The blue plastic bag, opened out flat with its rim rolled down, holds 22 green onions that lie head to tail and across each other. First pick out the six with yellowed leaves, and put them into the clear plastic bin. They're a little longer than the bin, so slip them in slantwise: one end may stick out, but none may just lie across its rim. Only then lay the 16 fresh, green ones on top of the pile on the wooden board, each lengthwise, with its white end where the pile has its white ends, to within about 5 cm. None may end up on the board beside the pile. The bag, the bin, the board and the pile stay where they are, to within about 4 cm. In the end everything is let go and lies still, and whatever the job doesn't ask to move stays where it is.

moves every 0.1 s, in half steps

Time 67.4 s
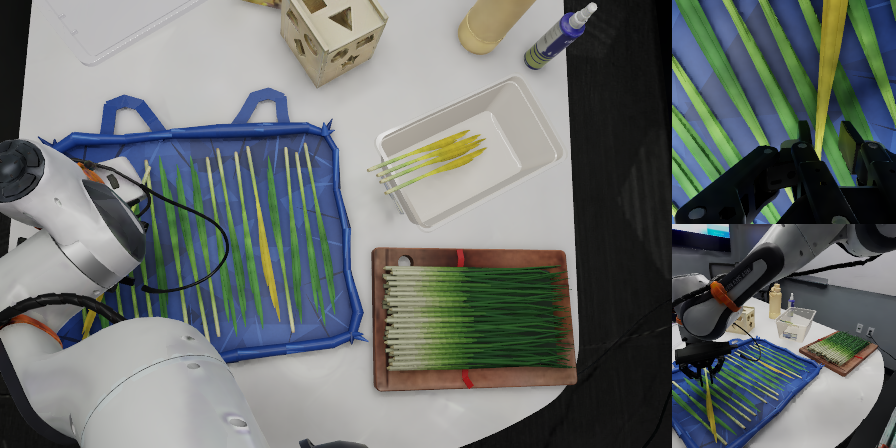C577 R435709281500600499403501526027e504588200

R496528504
R496530504
R494528505
R493526507
R491522508
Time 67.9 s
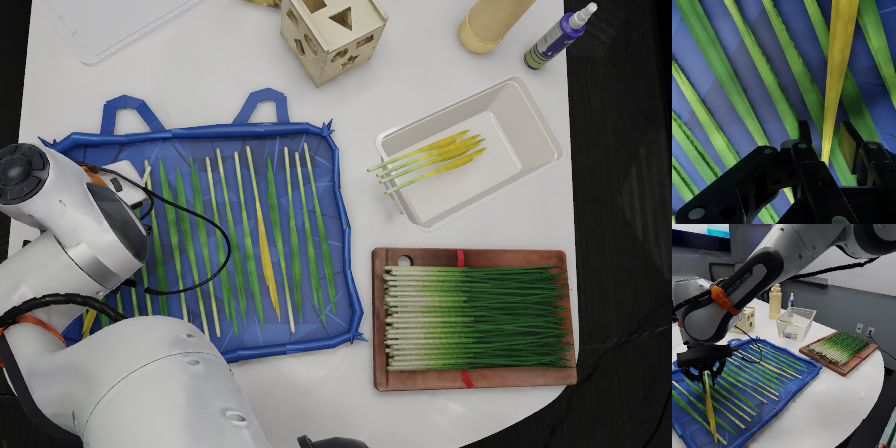C577 R436711280501600497403502526027e504589200

R490518510
R490516512
R490514512
R490514512
R490512512
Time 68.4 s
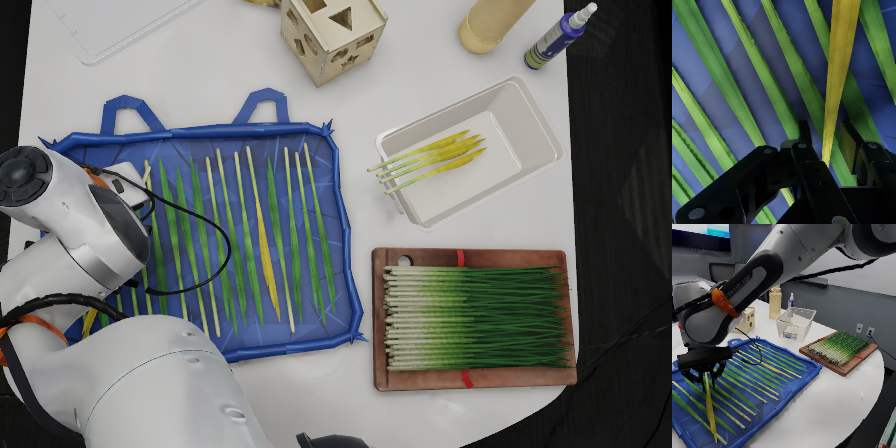C577 R435713280501600498403501526027e503590201

R493508510
R500500500500500500500
R500500500
hold
hold
R501500499500500500474
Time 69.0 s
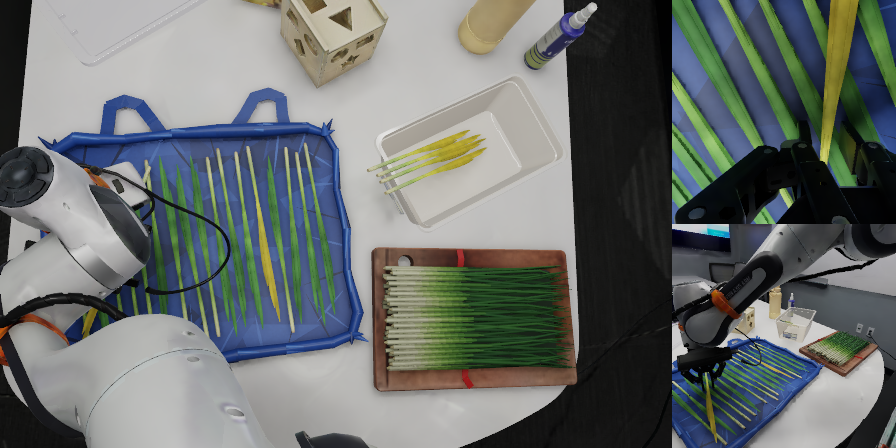C577 R435713280500600498403501526025e503590201

R501500499500500500474
R501500499500500500477
R503500497499500499487
R503502497499500499493
R503502497499500499493
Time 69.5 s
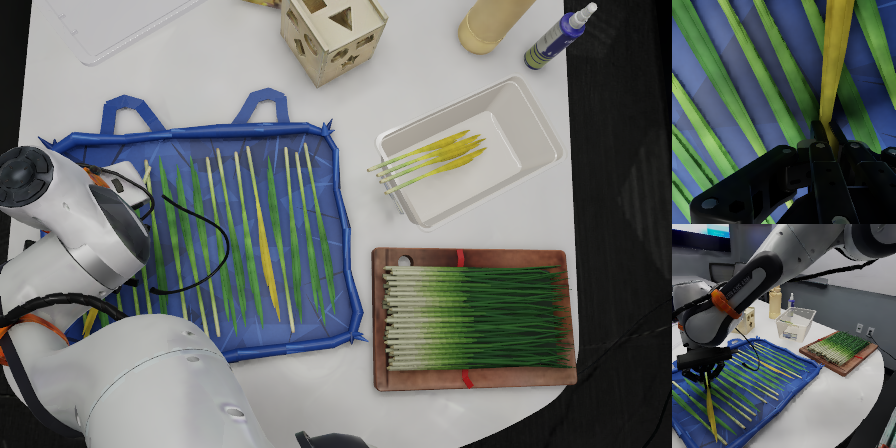C577 R435713281500600499403500526007e503590201

R503502497499500499494
R503500497
R503500497
R503500497
R503500497
R503500497
R503500497
R503500497
R503500497
R503500497
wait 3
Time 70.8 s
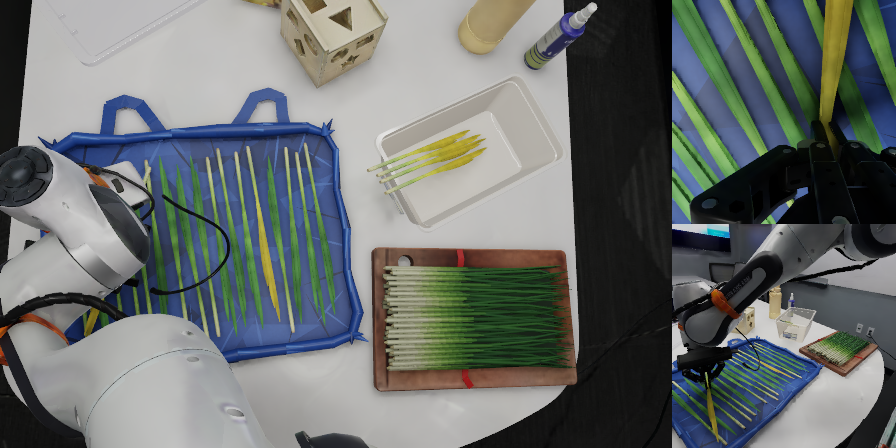C577 R435713280501600498403501525007e503590201

hold
R500490497
R499478499
R503450500500498500494
R507420502501496501494
R534390507504482502494
R560370512507466502494
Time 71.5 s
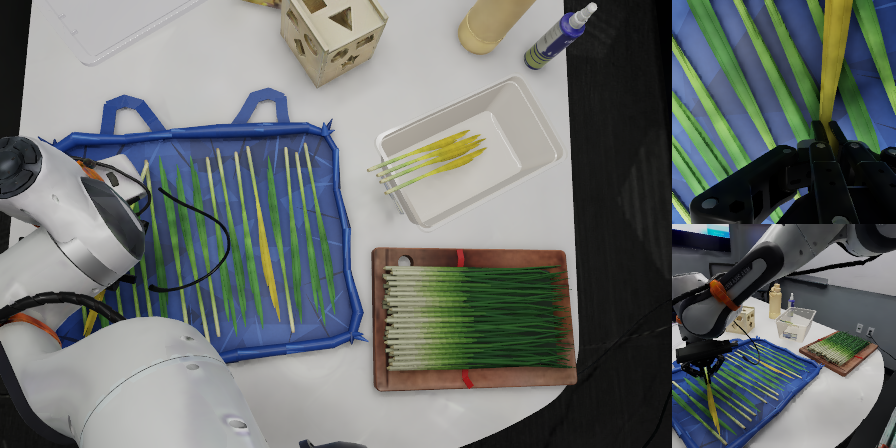C577 R436706281502600498402502522007e505586200

R604370512508446503494
R640380512510432502494
R660390507511422503494
R661396502514418506494
R654398498515416510494
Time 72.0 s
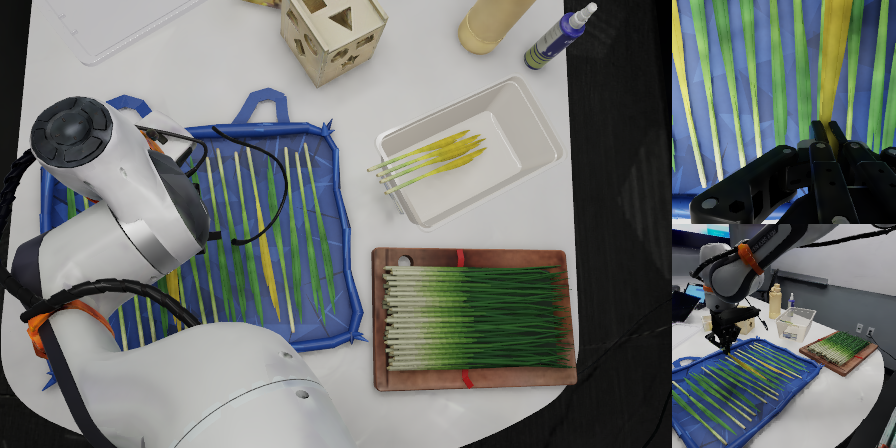C577 R461688288502600502402502482007e519570196

R650398496515414510494
R646398498517414512494
R642398499518414513494
R640400500516414515494
R640404503518414516494
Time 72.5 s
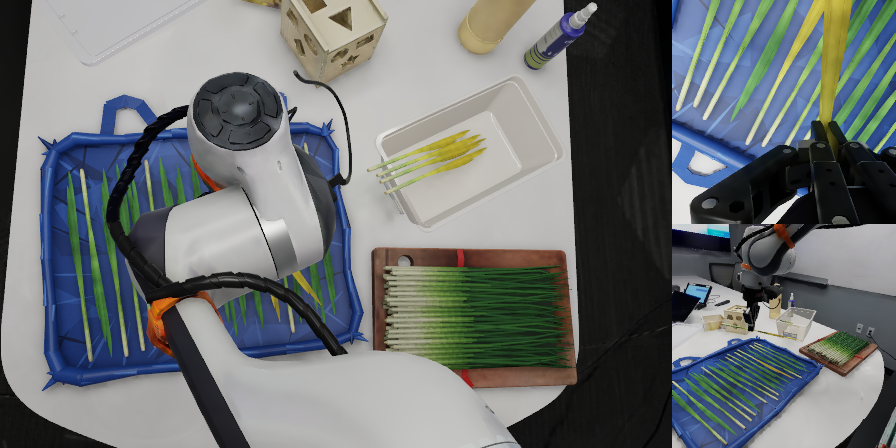C577 R490673291494600505424498435007e536557188

R640408506518414516494
R641414507518414516494
R644424508515414516494
R643434509514412515494
R644458513511412515494
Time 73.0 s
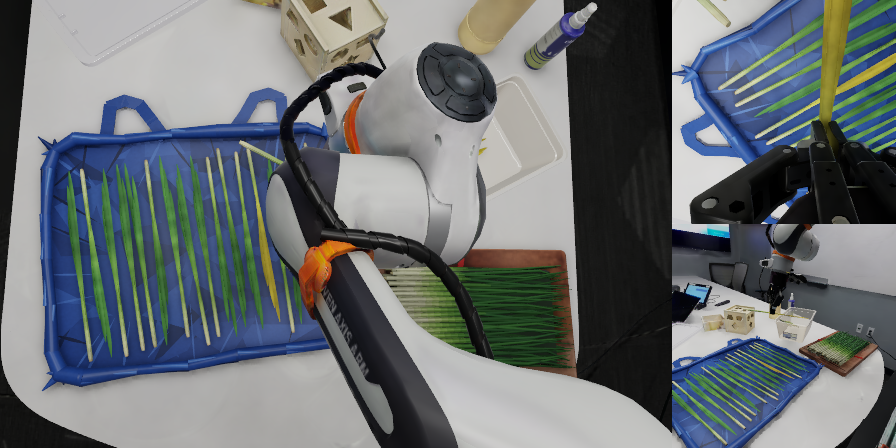C577 R519662293482598503467496406007e548551182

R642478520511412515494
R639504529509412516494
R636526537508412517494
R633548545506416519494
R630562551504418519494
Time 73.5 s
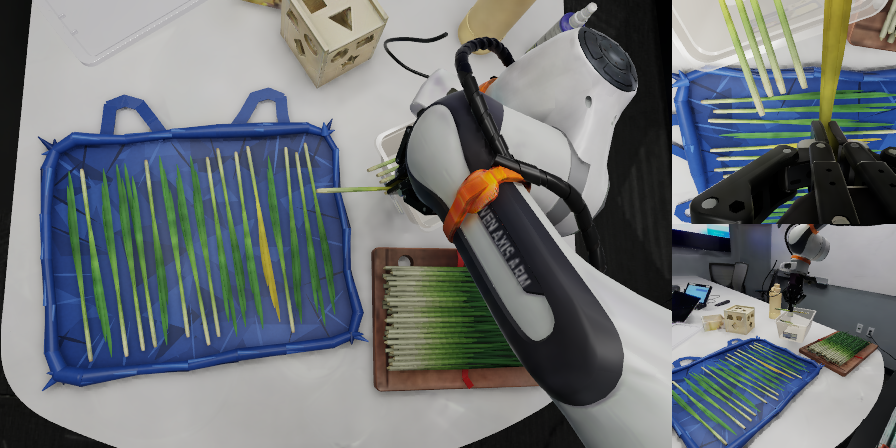C577 R547666293474596491520496402007e558556188

R618576556504434519494
R610586562502446517494
R584580561501464516494
R566570559502478514494
R549554555502488511494
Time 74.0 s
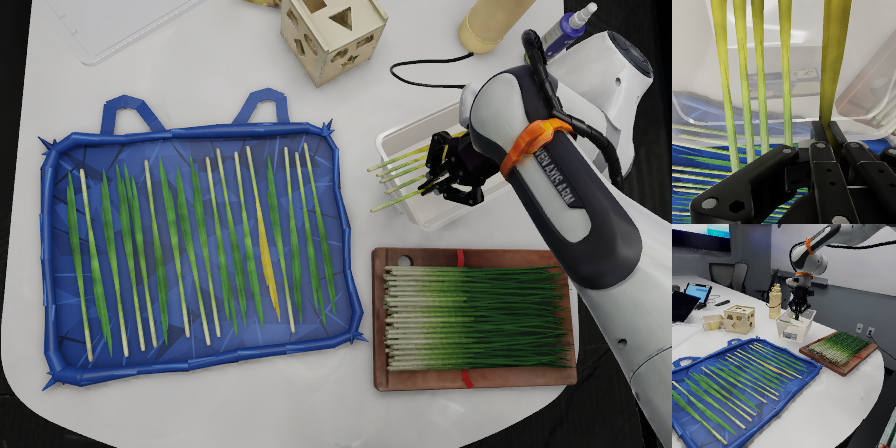C577 R564682297467592480545496411007e568571202

R539540551504492510494
R534528545504494507494
R533522541504496507494
R527510535507496504494
R522502532507496502494
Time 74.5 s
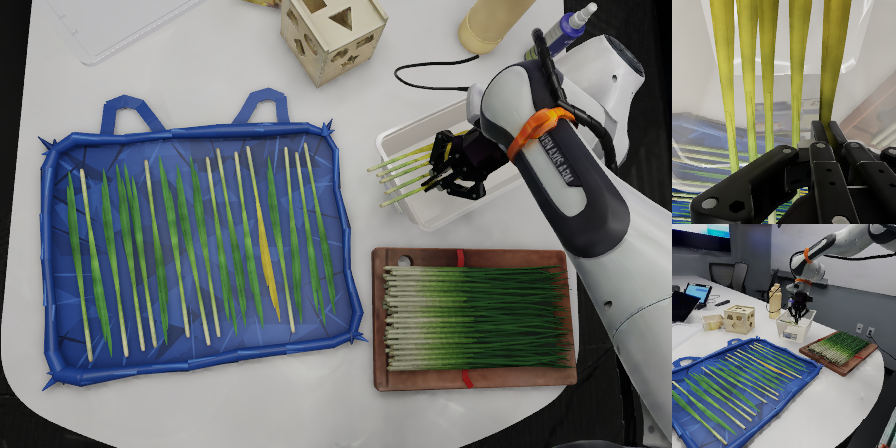C577 R568689301463590477547497412007e572581208

R516494526507498502494
R513488523508498500494
R511486520508498500494
R512486519507498499494
R509490516507498499494
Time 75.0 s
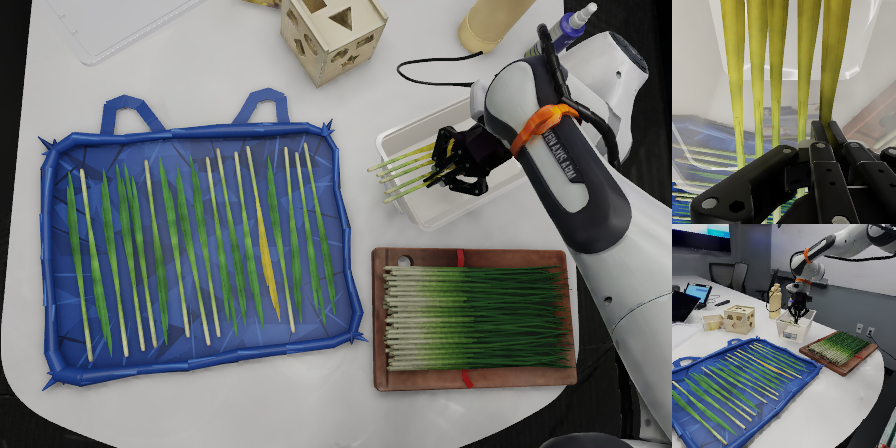C577 R569689303463590478547498412007e573582209

R507494510
R503498506
hold
hold
hold
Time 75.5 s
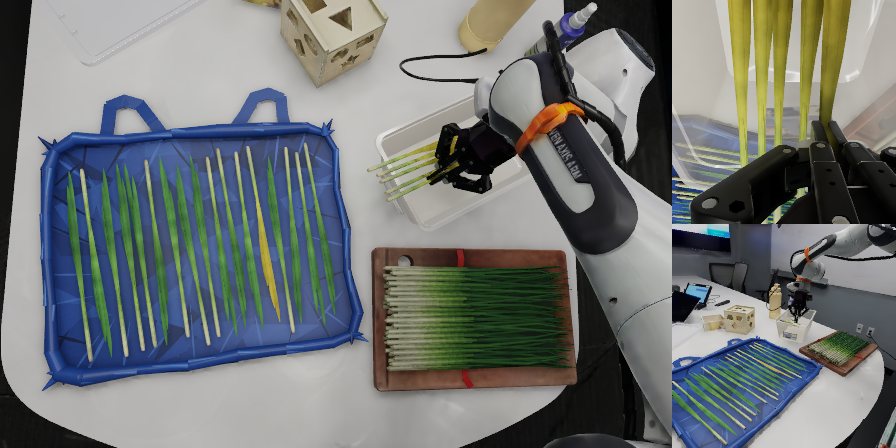C577 R570688304463591479548499412007e573582209

hold
hold
hold
R500504497
R500504497
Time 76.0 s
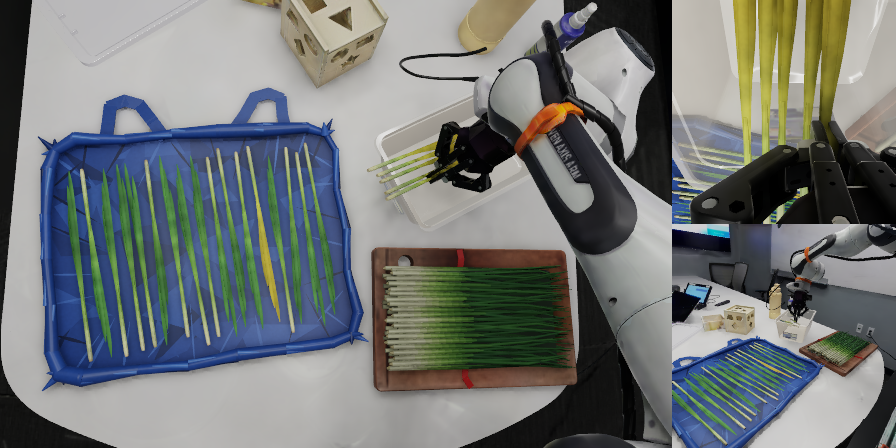C577 R570688304464591480548500412007e573582209

R499502496
R499502496
hold
hold
hold
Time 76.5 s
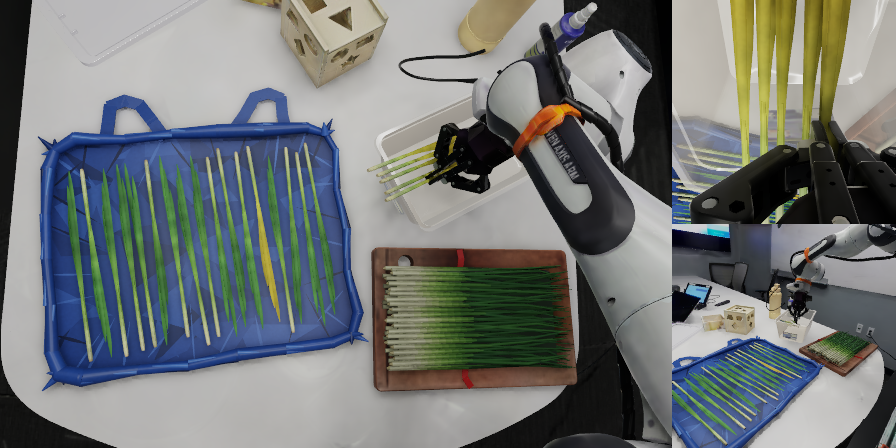C577 R570689304464591480548500412007e573582209

hold
R501496499
R501496499
R501496499500500500514
R500496500500500500512
R493486496501500499512
R488476493
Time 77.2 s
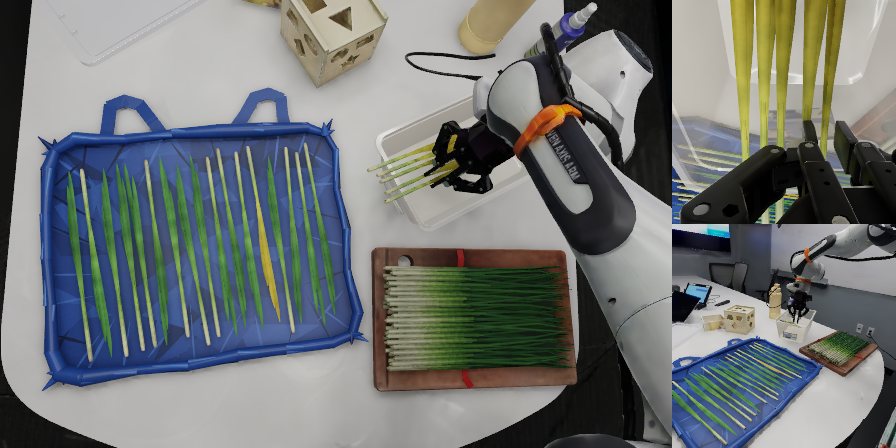C577 R570688304464591480548500412019e573581208

R468450483503504492500
R453428476506508486500
R419414472506532480500
R391406468505556476500
R369422469502580476500
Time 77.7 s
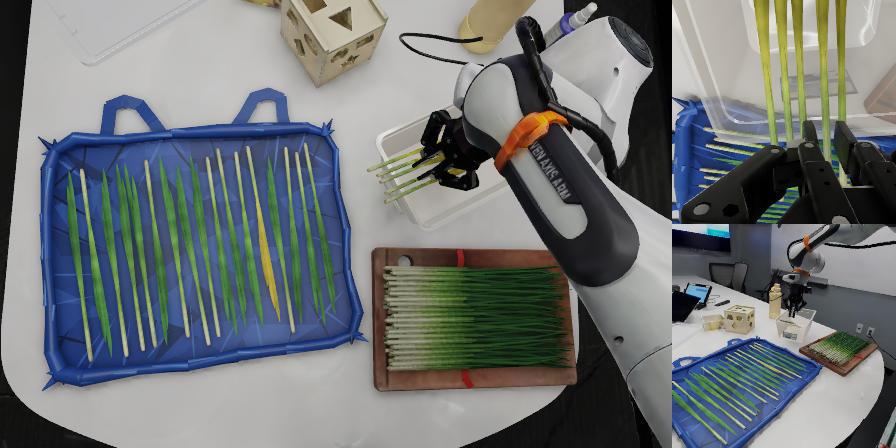C577 R558677304469595489534500406019e566569201

R360438467502594479500
R361466469501604480500
R368486470498608480500
R373508476495610480500
R377522483494610481500
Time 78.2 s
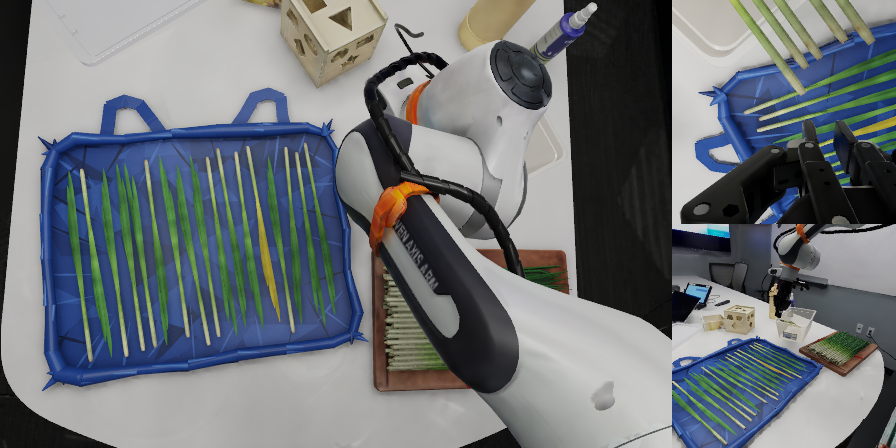C577 R530672301481598504472499404019e551557190

R384540491492606480500
R421534497495578486500
R422544505493578487500
R419564513492584488500
R405586515488594487500
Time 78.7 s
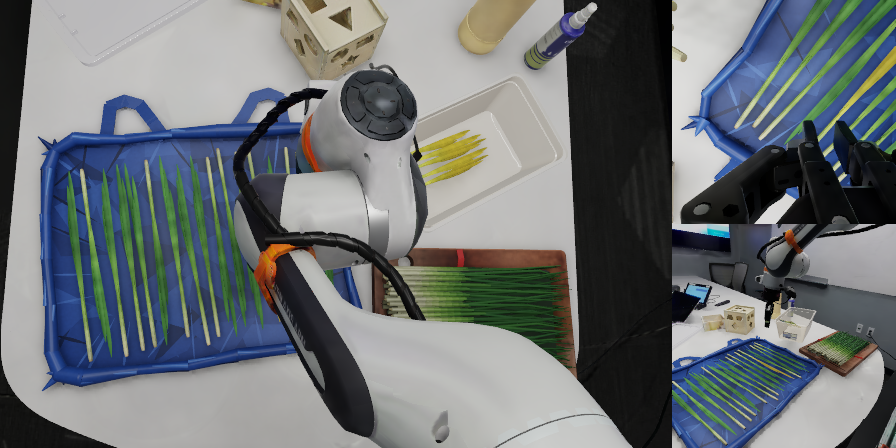C577 R511679296492600506426498433019e540558191

R389612522488594487500
R382626529486592488500
R408634534490574490500
R438638539492556491500
R470616541496534493500
